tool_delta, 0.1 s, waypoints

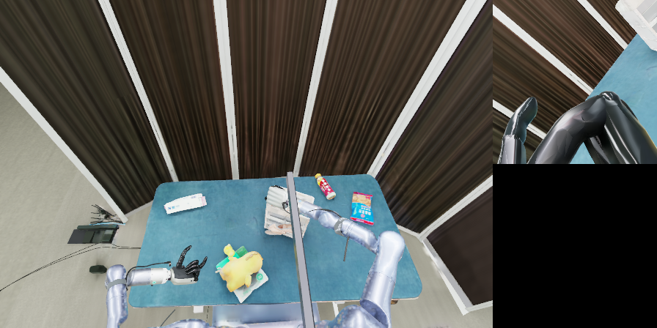R 122 1023 619, 10 94 33, -95 0 30, 48, tips -18 90 119, -31 129 138, -33 83 83, -47 78 71, -63 78 62. L -228 1034 364, 34 2 94, 63 74 -24, 83, tips 18 77 131, 28 145 138, 35 82 82, 45 77 65, 61 80 55. Camera 1289, -2 78 63, 100 3 0

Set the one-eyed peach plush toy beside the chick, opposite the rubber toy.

R505499516500501500496t500500500i500501500l500500500 L499500500500500500498t500499501i500501500
